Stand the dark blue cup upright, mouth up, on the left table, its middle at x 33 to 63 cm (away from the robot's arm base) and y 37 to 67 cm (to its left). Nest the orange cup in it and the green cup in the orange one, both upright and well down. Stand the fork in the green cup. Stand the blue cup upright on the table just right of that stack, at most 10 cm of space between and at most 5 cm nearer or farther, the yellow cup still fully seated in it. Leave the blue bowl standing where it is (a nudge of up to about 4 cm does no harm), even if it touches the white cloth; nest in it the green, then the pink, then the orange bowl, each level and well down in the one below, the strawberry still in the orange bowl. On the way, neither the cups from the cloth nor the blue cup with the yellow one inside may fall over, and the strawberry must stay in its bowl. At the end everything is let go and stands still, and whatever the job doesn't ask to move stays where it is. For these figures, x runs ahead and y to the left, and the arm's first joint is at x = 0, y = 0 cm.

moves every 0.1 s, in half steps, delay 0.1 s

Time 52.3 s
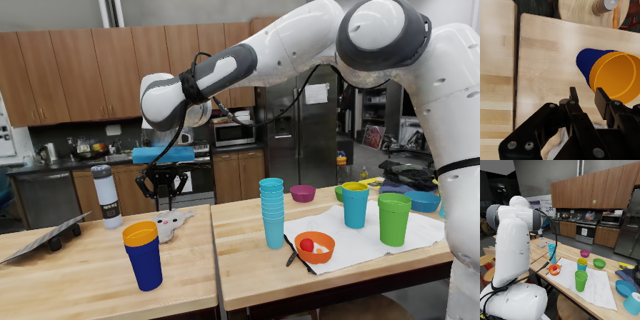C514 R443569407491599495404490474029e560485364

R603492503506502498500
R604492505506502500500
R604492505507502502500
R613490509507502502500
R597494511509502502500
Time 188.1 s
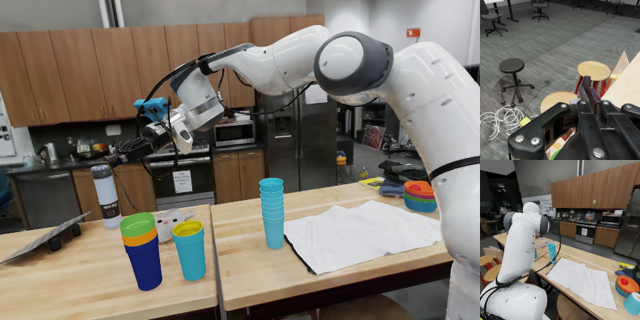C514 R416532397437532429425500566009e556494376

R504502499
R504502499
R504502499
R504502499
R504502499
R504502499
R504502499
R504502499
R504502499
R504502499
R504502499
R504502499
R502502501
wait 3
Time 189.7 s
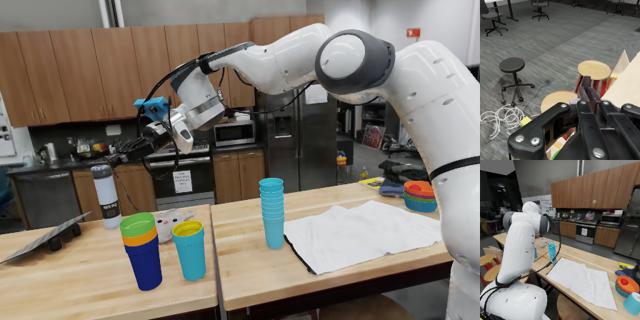C514 R417533397437533429425501567008e556493376

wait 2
R500512500
R499524498
R499548498
R500568500
R498582501
R496588501
R494588502
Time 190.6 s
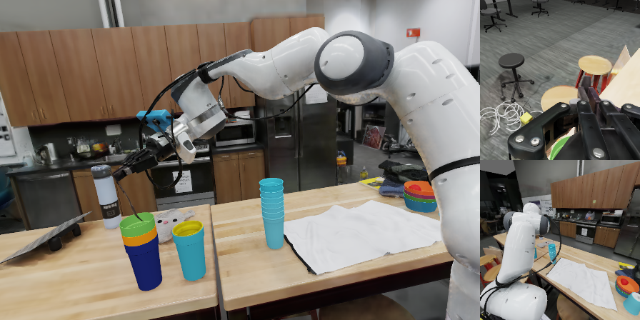C514 R418543397438534430425500567008e556494376

R492586500
R490584501495500504492
R490576501495500506492
R488556501495500506492
R488546501495500506492
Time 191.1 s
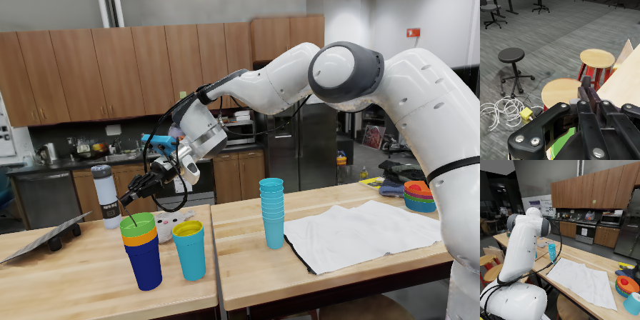C514 R419559396438535430425501566008e554497379

R488536503
R488532503
R488528501
R488524501
R486516502
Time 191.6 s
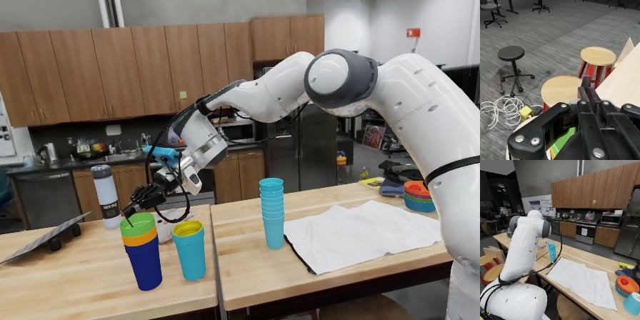C514 R419567396438534429425501566008e553500381

R486514502
R486514502
R486518502
R486518502
R487514500
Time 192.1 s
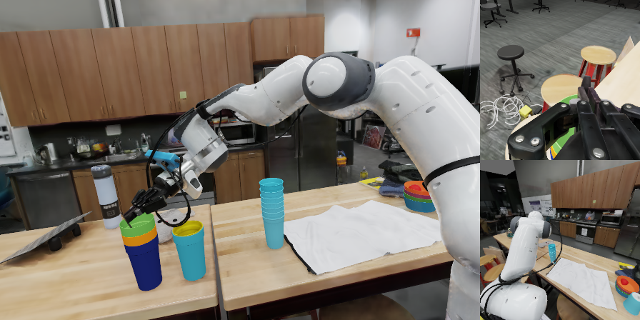C514 R419570396438534429425500566008e553501381

R487508500
R485504500
R486500502
R486500502
R488500501
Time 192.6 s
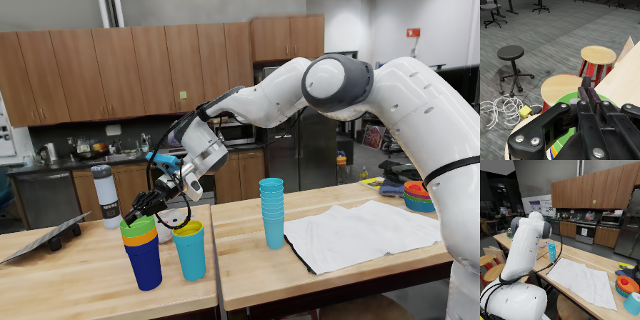C514 R419571396438534429425501566008e552502382

R488500501
R490498501
R490496501
R494496500
R496496499
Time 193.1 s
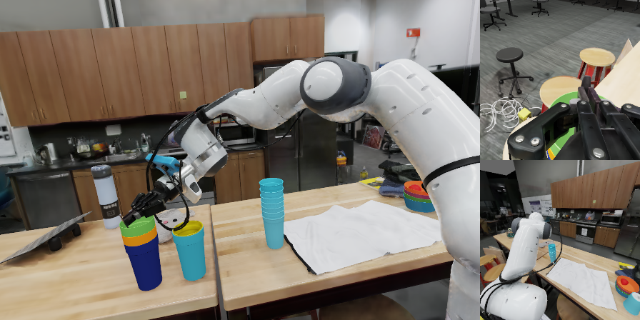C514 R417572397437532429425500567008e552503382

hold
hold
hold
R502500499499500498518
R502500499499500498518
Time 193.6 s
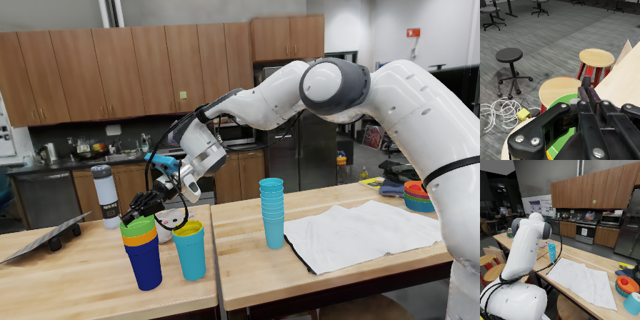C514 R417571397437532429425500567008e551503382

R502500499499500498518
R502500499499500498508
hold
hold
hold
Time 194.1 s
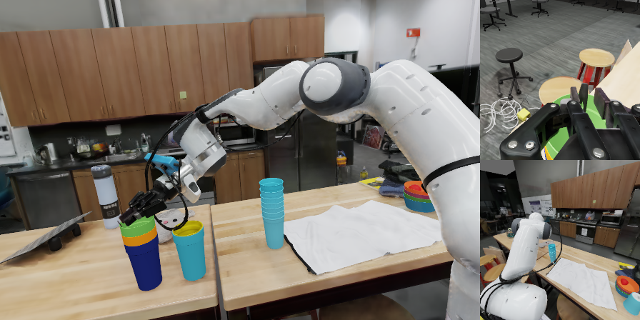C514 R417571397437532429425500567027e551503382

hold
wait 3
R502494499
R502486499
R508472506500500500511
R516460512502500499511
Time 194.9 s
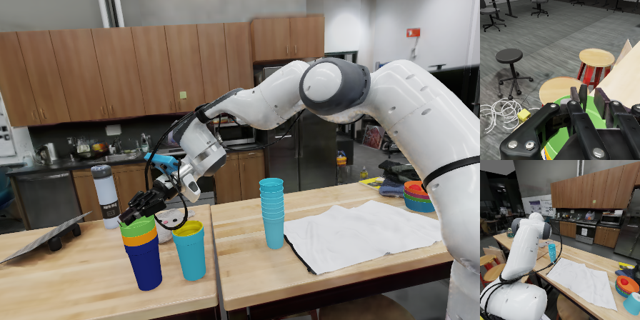C514 R416571397437532429426501567028e552503382

R536450529502498499530
R550448542502498499521
R549460540500498500520
R549468540499500498531
R545478533501498498522
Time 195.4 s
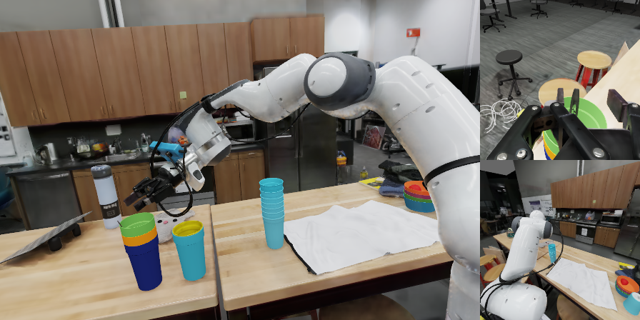C514 R421563403436531430426500567058e554501383

R539480526501498498520
R535482521501498498511
R530484518
R527488513
R524488512501498498510
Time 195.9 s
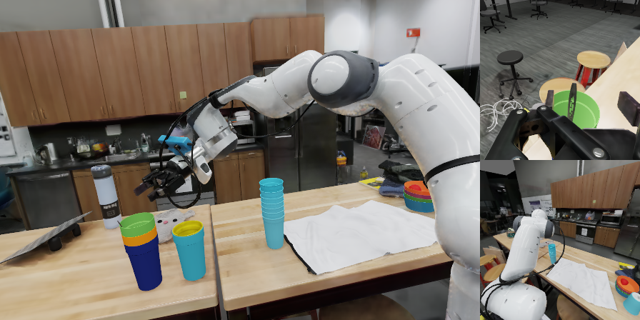C514 R425560408436531430426500567079e557500384

R524490510501498498510
R524488512501498498508
R525488514
R524488512
R521492508
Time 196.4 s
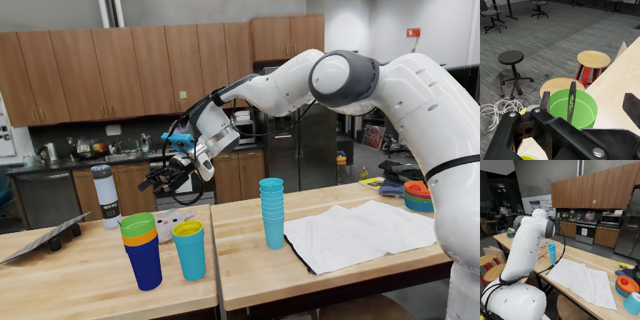C514 R427558410437531429426501567088e558500384

R518494505
R515496502
R515496500
R515496500
R515496500
R513496500
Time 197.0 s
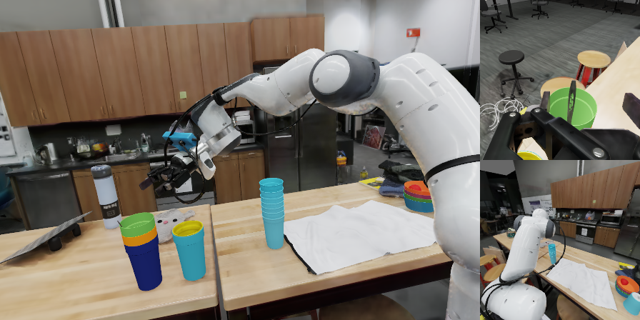C514 R428558411437532429425501567088e558499384

R508498500
R505500496
R503504495
R501506496
R501506496
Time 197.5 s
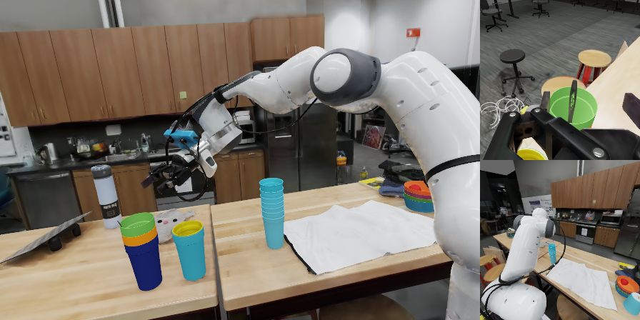C514 R430557411437532429425501566088e559499384

R501504498
hold
hold
hold
hold
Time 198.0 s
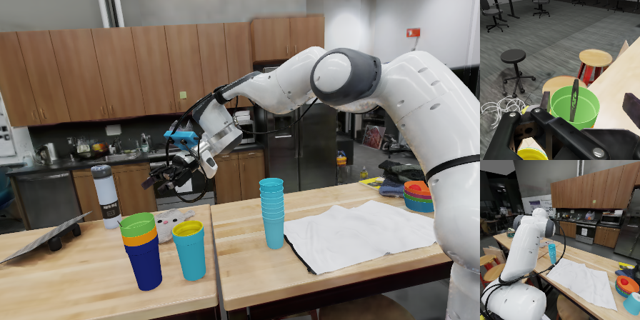C514 R430557411438532429425501566088e559499384

hold
hold
hold
hold
hold
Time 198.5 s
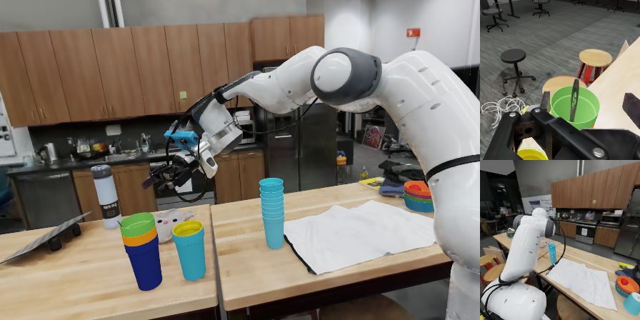C514 R430557411438533429425501566088e559498384

hold
hold
hold
hold
hold
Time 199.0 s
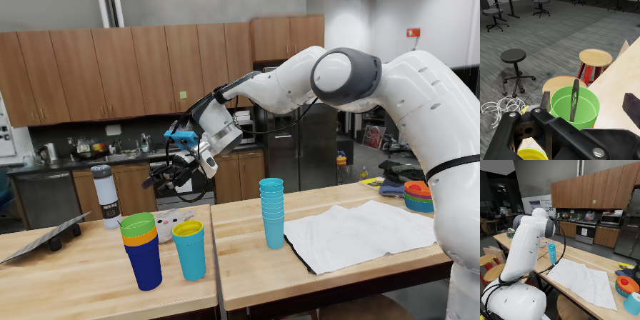C514 R430557411438533429425501566088e559498384

done
